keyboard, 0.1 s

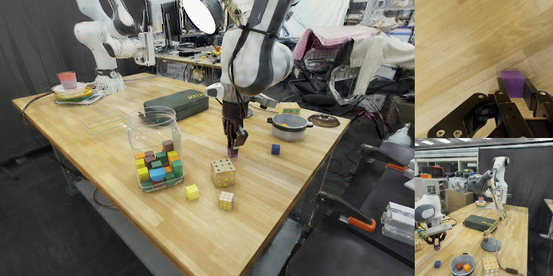R 76 367 587, 0 100 0, 31 0 -95, 25. Camera 395, -1 49 87, 100 2 0

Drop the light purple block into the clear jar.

> a1 r25 x25
